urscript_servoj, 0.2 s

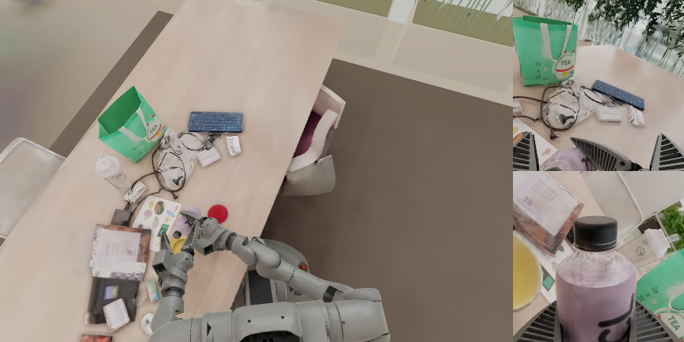R joints -67 -15 -55 -105 -51 -14 21, 428 272 134, 53 77 -36, 59 -3 80, 70. L joints 141 -17 -11 -167 -18 31 -12, 353 258 272, 93 -1 -37, 11 -95 30, 119. Camera -6 8 1378, 45 -3 -89, -10 -99 -2
servoj([-1.1737, -0.2670, -0.9678, -1.8371, -0.8946, -0.2383, 0.3726]) # right
rq_move(106) # right
servoj([2.4652, -0.2965, -0.1842, -2.9157, -0.3062, 0.5413, -0.2075]) # left
rq_move(3) # left

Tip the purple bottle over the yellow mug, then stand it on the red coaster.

servoj([-1.1653, -0.2577, -1.0476, -1.8241, -1.0639, -0.2789, 0.3070]) # right
rq_move(193) # right
